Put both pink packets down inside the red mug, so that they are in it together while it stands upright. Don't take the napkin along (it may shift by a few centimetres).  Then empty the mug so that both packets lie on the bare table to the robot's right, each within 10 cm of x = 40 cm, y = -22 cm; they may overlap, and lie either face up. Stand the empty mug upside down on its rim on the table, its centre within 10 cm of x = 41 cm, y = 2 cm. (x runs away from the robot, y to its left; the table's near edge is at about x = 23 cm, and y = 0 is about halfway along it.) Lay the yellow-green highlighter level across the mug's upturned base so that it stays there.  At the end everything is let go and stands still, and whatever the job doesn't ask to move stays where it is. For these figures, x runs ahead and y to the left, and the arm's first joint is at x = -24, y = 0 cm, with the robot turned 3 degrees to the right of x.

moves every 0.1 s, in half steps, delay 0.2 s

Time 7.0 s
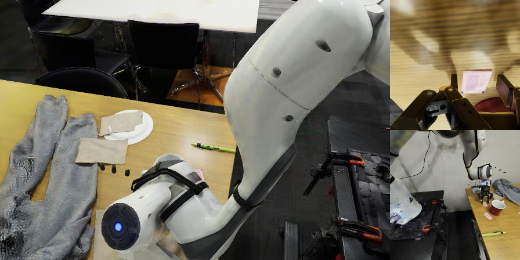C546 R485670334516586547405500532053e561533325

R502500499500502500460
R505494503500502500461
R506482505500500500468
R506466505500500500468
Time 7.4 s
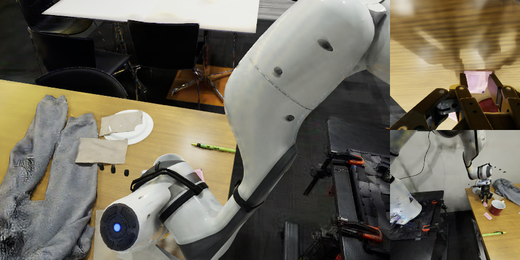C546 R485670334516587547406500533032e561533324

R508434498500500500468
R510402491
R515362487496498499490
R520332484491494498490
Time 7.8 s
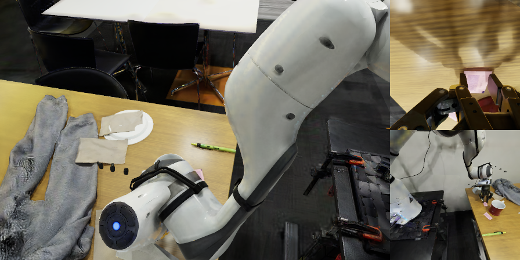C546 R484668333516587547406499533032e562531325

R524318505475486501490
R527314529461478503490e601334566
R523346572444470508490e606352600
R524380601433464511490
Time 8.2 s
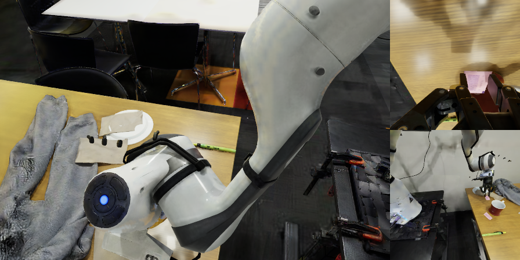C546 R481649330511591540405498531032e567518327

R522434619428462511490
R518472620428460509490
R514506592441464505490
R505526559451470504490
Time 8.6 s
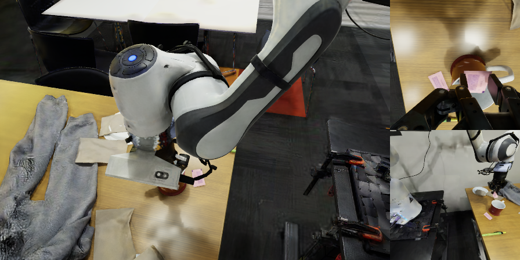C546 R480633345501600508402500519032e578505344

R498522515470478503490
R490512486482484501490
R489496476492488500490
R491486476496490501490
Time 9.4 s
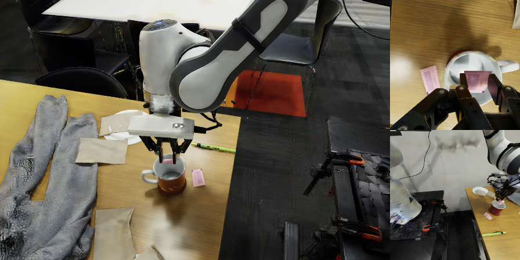C546 R480638356498599483400499506032e581509360

R509492502
R509494504
R507496504
R505496503
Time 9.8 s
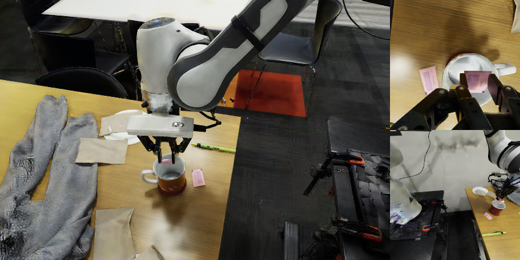C546 R480637355499598483400500503032e581509360

R504498501
hold
hold
hold
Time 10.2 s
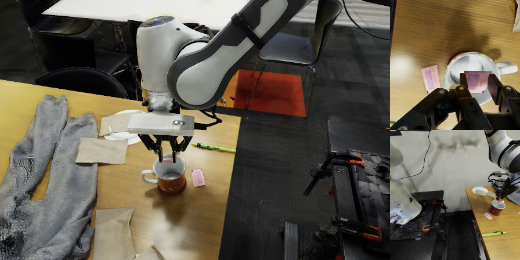C546 R480636356500598483400500503032e581509361

hold
R497514505
R493526510
R492540515
R491552517
R488560516
R483564513
R478566511
R476566509
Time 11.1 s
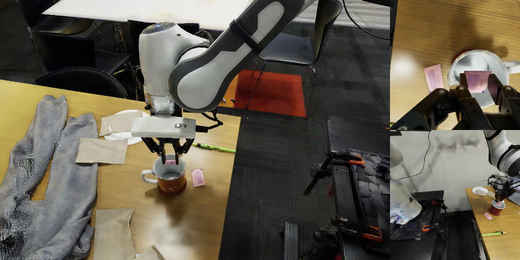C546 R482641357502598482400502504032e580511362

R475552507
R474548505
R474544505504500505490
R474544505504500505490
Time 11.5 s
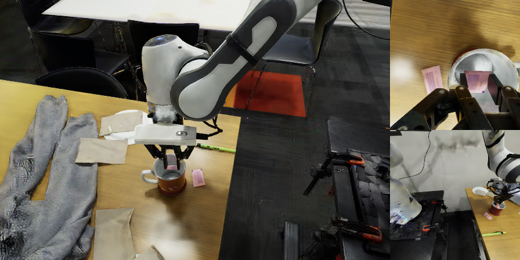C546 R483647358502598481400503504032e579515363

R475538507504500505490
R479538506504500505490
R481536506504500505490
R483536505504500505490
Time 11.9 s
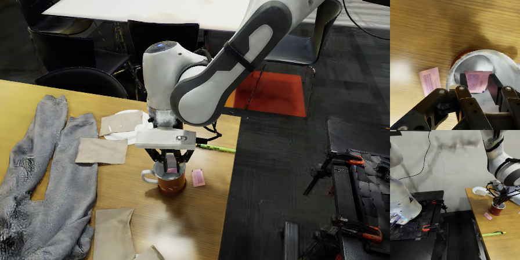C546 R482651357502598481400502504032e577517364

R485538505504498505490
R485534505504498505490
R485530505504498505490
R483524505504500505490
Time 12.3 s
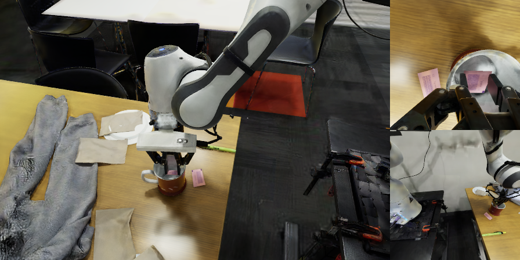C546 R483653357501598481400502504032e577519364

R483520505506500505490
R483520505506500505490
R483518505506500505490
R485518505
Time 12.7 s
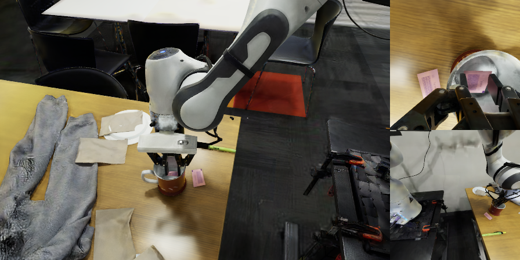C546 R483654357501598481400502504032e577519364

R488512503
R492506502
R494502502
hold
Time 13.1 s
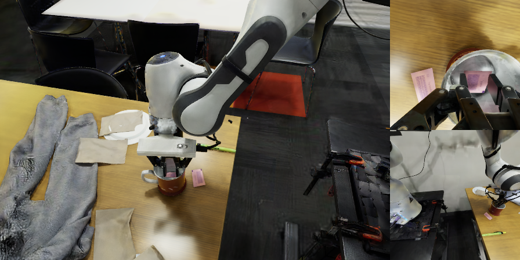C546 R481657358499599483400500503032e575521364

hold
hold
hold
hold
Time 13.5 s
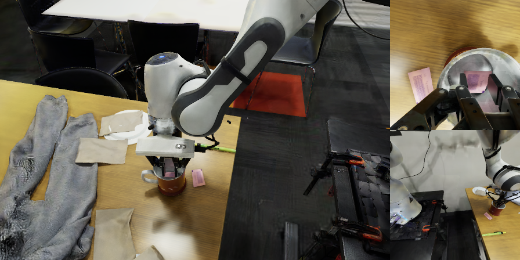C546 R480657358499599483400500504032e575521364

hold
hold
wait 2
R504498499499498498514
R504498499499498498508
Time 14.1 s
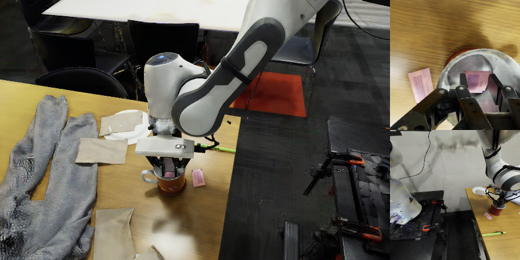C546 R480657358499599483400500504032e575521363

R504498499499498498508
R504498499
R504482499
R502466499
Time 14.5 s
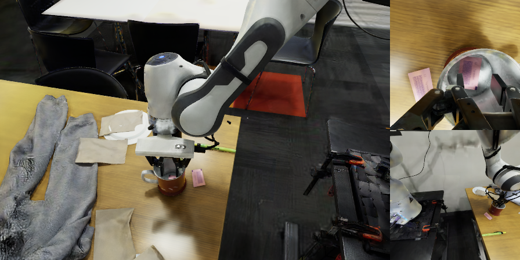C546 R480657358499599483400500504040e575521363

R502440499
R502420501
R517398516492498500500
R536384529484498501500
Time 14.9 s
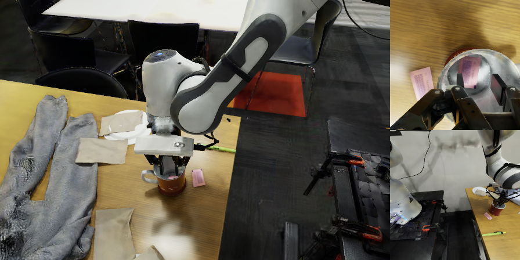C546 R480654358500599484400500503040e576519363

R570422561465492500506
R599464588452486500506
R610524591444482502507e564528604
R605564580440482503500e548566607
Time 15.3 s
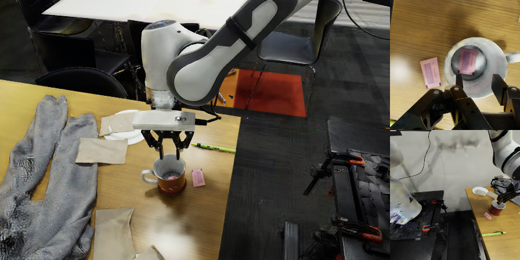C546 R483641364501597477400502502044e582514367

R570582534452486506500
R534584496462488507500
R500554477475492507500
R484524473483496507500
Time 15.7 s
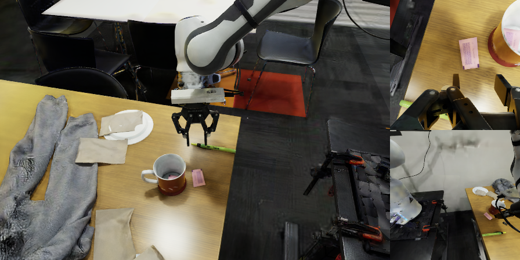C546 R501649378506589455400504494049e590518380

R478498481487498506500
R481488491492498507500
R484486496493498506500
R488490495493498506500
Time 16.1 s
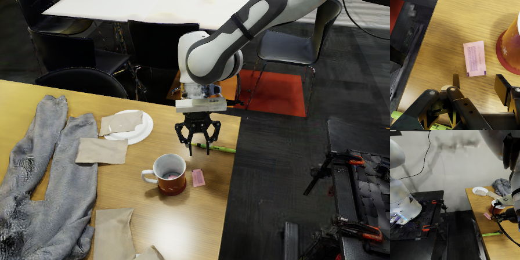C546 R502655376506586450400503492049e589525384

R493494496495500504500
R497498497
hold
hold
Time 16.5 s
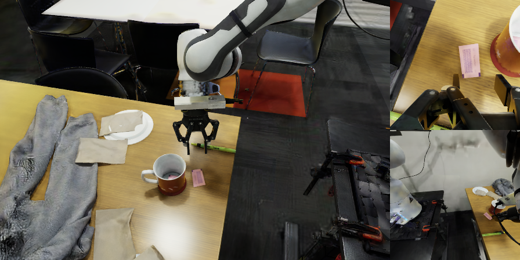C546 R500653375505585448400500492049e589525384

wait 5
R501522483500498500500
R502542466
R503548460
R501556460
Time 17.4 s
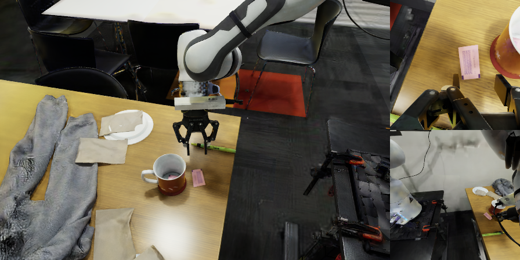C546 R500654374505585447400500491049e589526384

R501556466
R501550475505498503500
R503544482507498502500
R504538491508496500500
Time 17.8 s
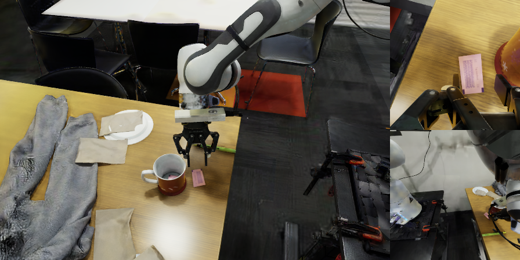C546 R500661368505583445400500491049e587530384

R503528497508496500500
R502526501509496502500
R500526506509498502500
R500524508511498501500
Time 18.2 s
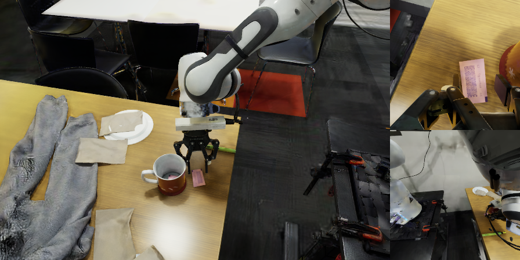C546 R501665365505582444400500491049e586533384

R500524508511498501500
R500526508511496501500
R500526508511496501500
R498526509508496500500
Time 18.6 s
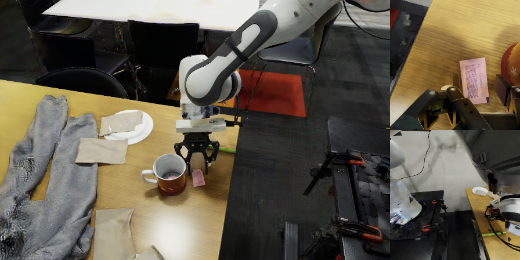C546 R501667365505583444400500492049e586534385

R498524509508496500500
R496520509509496502500
R498516509509496502500
R498514509510496499500
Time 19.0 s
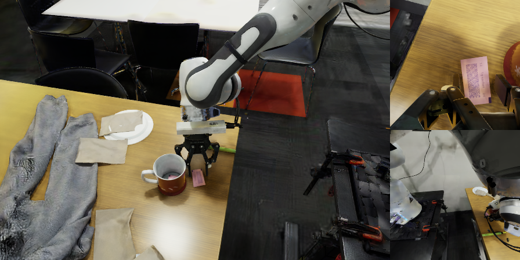C546 R501669365505583444400500491049e585535385

R498512509510498499500
R498512509510498499500
R498510507508498500500
R499506504
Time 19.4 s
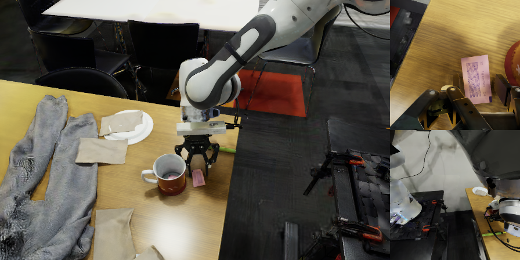C546 R501670365505583445400500490049e585535384

R499506504
R501506504
R501506504
R501504504
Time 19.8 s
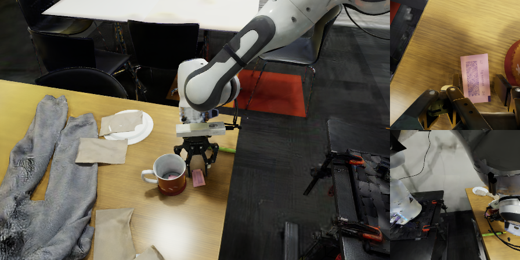C546 R501670365506584446401500489049e584535384

R501504504
R501504504
R501504504
R501504504
R501504504
R501502504502502499460
R501500504502502499460
R503500503500502500460
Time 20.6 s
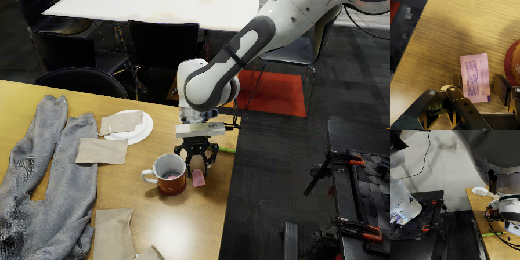C546 R500670366506585447401500489047e584535383

R506494498500502500465
R505480496500502500467
R505464496500502500467
R514428498500500500467
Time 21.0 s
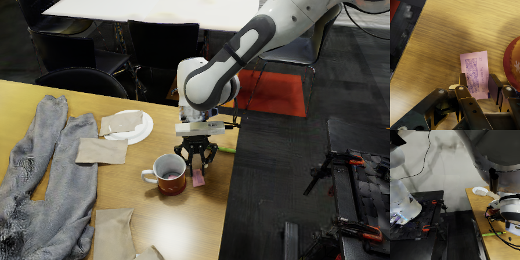C546 R500669367506585448401500489033e584534383

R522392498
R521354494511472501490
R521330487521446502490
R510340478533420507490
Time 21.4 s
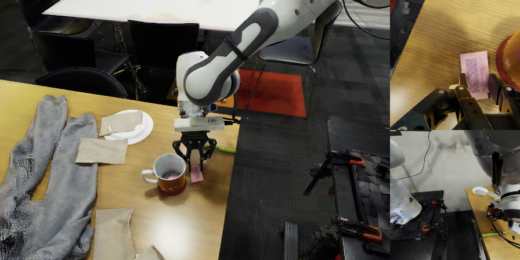C546 R499664368504587450401498488033e585529382

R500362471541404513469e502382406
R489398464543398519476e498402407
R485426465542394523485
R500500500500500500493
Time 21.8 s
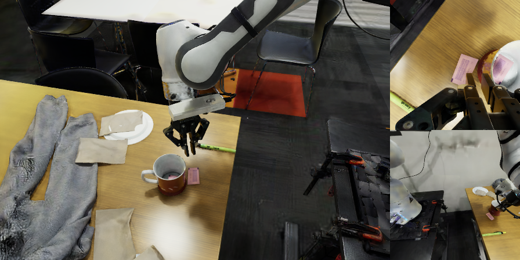C546 R494643367512595471411497454012e586516374

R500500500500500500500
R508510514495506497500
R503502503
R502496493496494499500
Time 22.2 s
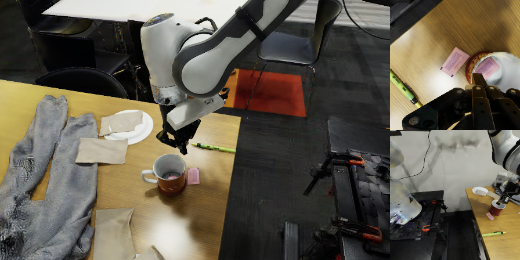C546 R491639364512598484421499439000e584510366

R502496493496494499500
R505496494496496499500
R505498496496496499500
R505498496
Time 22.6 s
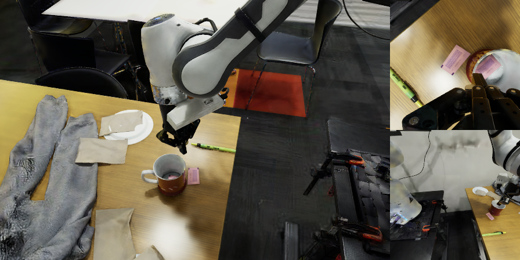C546 R490639365512598484421499438000e584510366

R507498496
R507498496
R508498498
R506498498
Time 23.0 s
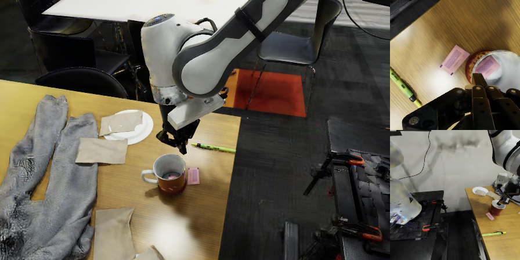C546 R490639364512598484423499437000e584510366

R504500499
hold
hold
hold
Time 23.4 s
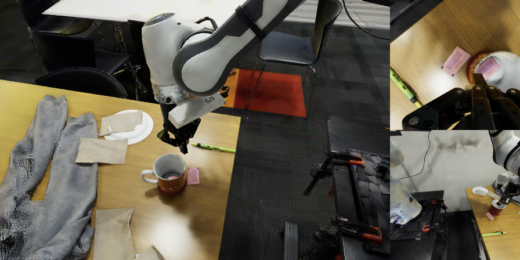C546 R491638365512598483423498437000e584511367

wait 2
R483494491494486495514
R464490484491470490505
R432486474496440495511
R401490469504418505500
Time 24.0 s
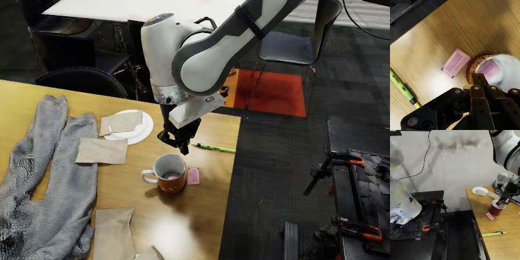C546 R491638364514597482425499434008e583512366

R386496467508400514516
R382498466511392517509
R385502471510392520515
R389502478508394521508
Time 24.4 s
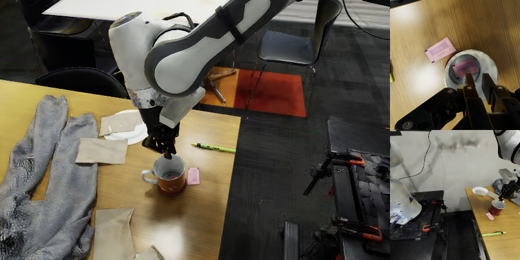C546 R480635358518598487458496409021e577518364

R409510487506412519510
R427516494503428516500
R451516502503454510500
R464512506504474507500e485522486
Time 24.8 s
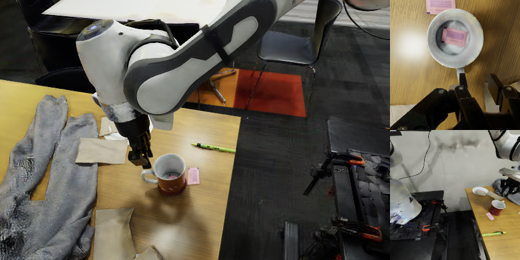C546 R468634352513599497503496400033e571524359

R471508507504488507500e487512485
R474504505506492507500
R476500503506496507500
R477500500506496507500
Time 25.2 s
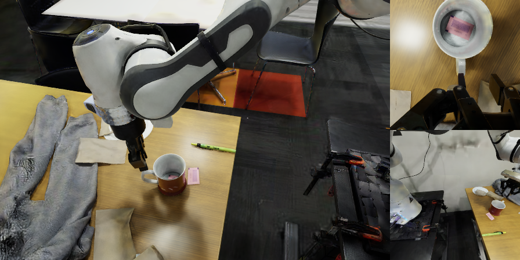C546 R465636352511599497522495402036e570527359

R482500501506498505500
R488502501
R493502504
R497502505
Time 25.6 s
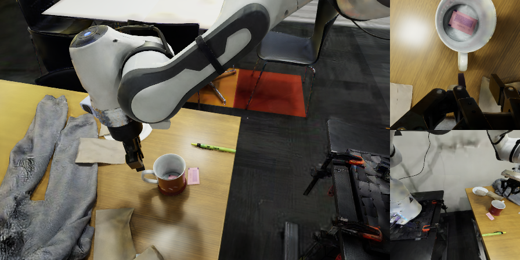C546 R463636352509600500523498403036e569527357

R501502504
hold
hold
hold
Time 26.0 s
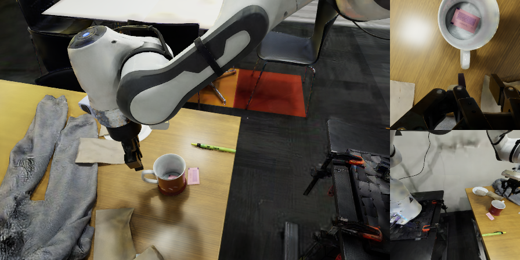C546 R462636353508600501523499403036e569528357

hold
R501522502
R498542507
R498560509
R499572511
R498570509
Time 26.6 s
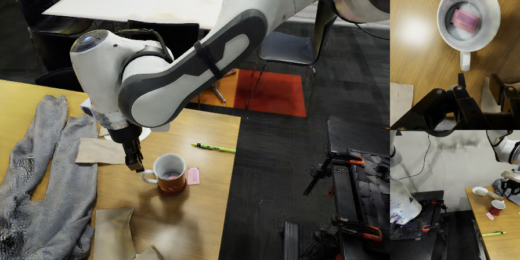C546 R462639353509600500523498403036e568529357

R498566507
R497556505
R497550503
R498540501
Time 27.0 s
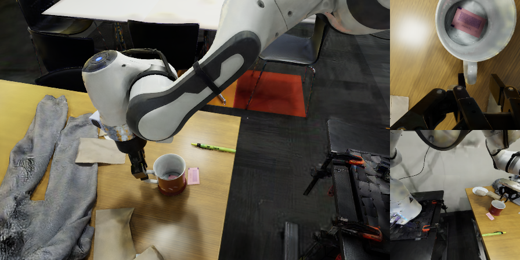C546 R463650354509600499523497403036e567535358

R498532501
R499518502
R497508503
R495500504
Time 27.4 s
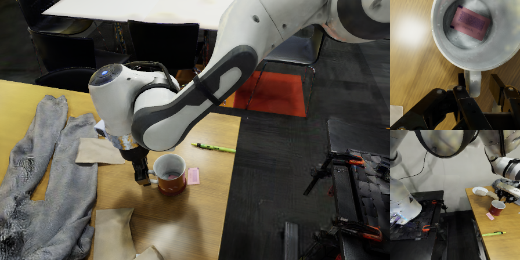C546 R464656353509600499523497403036e566538358

R495498504
R495498504
R497498503
hold
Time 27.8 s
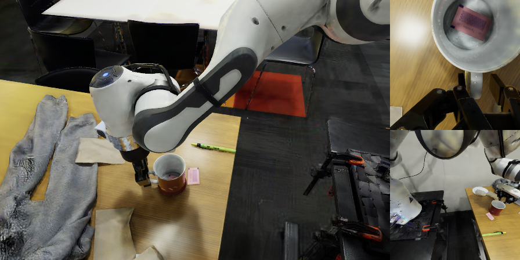C546 R464657354509600499524497403036e566539358

hold
hold
hold
hold
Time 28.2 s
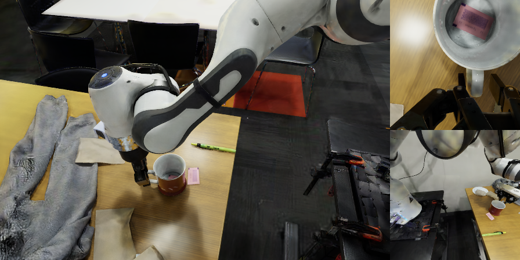C546 R463657354508600500524498403036e566539358

R502500499500502500464
R502500499500500500464
R502500499500500500468
R501498498500500500477
R500484500498500499487
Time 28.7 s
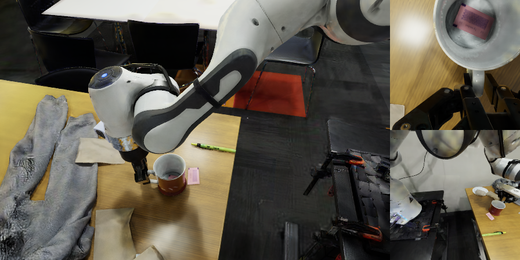C546 R463657354508600501524499403018e566539358

R501470504498500499487
R476458495498500499487
R452446485
R455474480
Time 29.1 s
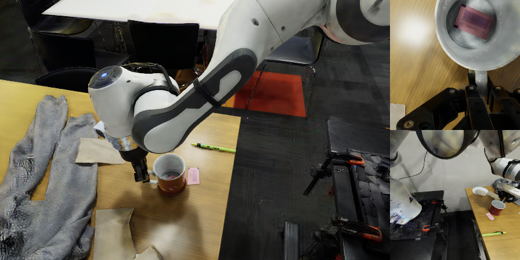C546 R463656354508600501523499403014e565539357

R462512476
R479534479495498497490
R489540491495498497490
R497530497495498497490
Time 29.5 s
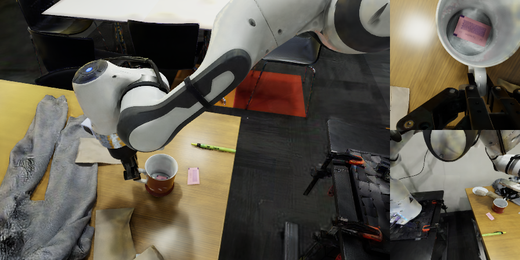C546 R458652353507600503523501403014e564541354

R501518502495498497490
R501508502
R502504501495496497490
R502504499495496497490
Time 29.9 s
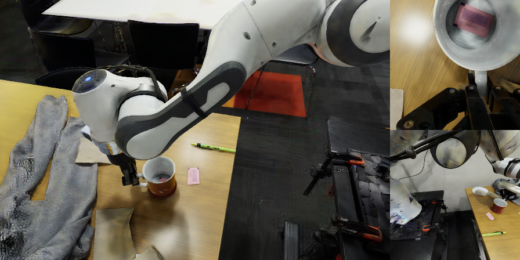C546 R456657352508600502522500402014e563546353

R502502499495496497490
R502502499495496497490
R504502499
hold
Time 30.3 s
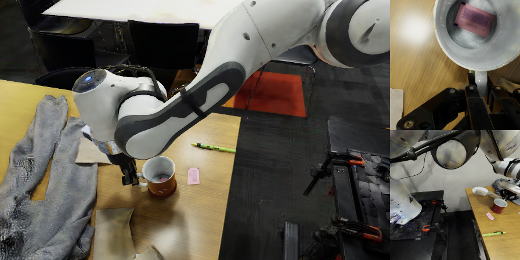C546 R456657352508600501523499403014e562546353

hold
hold
hold
hold
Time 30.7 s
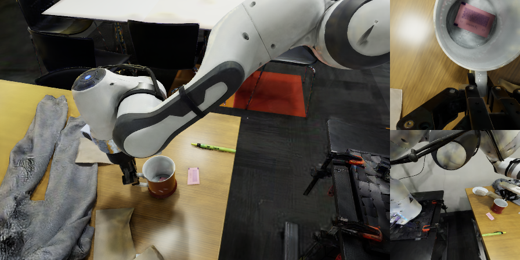C546 R456657352508600500524498403014e562547353

R502502499500500500523
R502502499500500500523
R502502499500500500522
R498496501500500500513
